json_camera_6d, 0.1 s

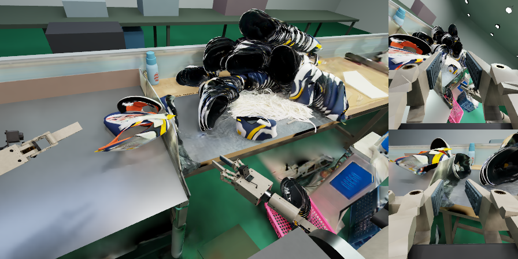R 90 115 663, -67 -44 59, 74 -41 54, 31. L -295 -1 450, 65 -49 58, 63 -9 -77, 34. Base. Head -26 45. Camera 631, 9 -72 -69
{"right": {"position": [0.090, 0.115, 0.663], "rotation": [-0.004, -0.799, -0.602, 0.738, -0.408, 0.537], "gripper": 0.031}, "left": {"position": [-0.295, -0.001, 0.450], "rotation": [-0.435, -0.866, -0.247, 0.626, -0.094, -0.774], "gripper": 0.034}, "base": [0.000, 0.000, 0.000], "head": [-0.449, 0.779]}

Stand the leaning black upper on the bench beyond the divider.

{"right": {"position": [0.090, 0.115, 0.663], "rotation": [-0.004, -0.799, -0.601, 0.738, -0.408, 0.538], "gripper": 0.030}, "left": {"position": [-0.295, -0.001, 0.450], "rotation": [-0.435, -0.866, -0.246, 0.627, -0.095, -0.773], "gripper": 0.034}, "base": [0.010, -0.001, 0.000], "head": [-0.448, 0.778]}
